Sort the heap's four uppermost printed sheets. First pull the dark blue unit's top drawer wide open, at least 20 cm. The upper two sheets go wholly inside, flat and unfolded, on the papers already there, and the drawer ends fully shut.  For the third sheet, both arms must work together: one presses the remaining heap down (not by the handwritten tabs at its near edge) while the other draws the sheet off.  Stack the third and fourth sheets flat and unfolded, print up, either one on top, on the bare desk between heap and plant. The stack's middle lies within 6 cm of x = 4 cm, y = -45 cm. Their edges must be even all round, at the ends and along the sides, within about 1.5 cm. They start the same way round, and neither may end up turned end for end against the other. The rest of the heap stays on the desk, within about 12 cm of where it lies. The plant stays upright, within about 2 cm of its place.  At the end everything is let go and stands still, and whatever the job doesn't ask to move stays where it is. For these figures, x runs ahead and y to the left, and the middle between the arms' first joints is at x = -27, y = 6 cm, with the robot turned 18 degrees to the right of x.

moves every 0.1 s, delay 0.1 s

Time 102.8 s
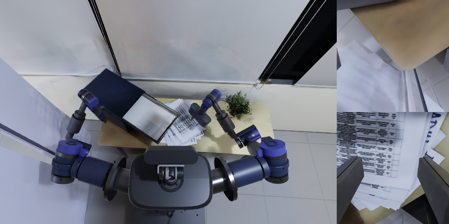C563 R551819390493600504562507422047e614787345 L381802394500600501574501432090e349779335

R559561502494509492500e539508476
R537535498497506494500e522504485
R507506500
hold
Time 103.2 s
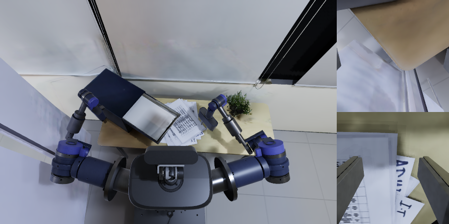C563 R565834391500600500556500417047e625790338 L381802394500600501574501432090e349779335

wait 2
R500506500
R500512500
R500514500
R500514500
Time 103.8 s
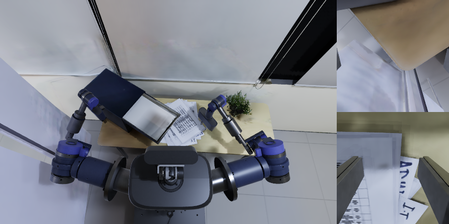C563 R565837392500600501556501417047e625790337 L381802394500600501574501432090e349779335

R500514501
R500515501
R500515500499500501500
R500514500
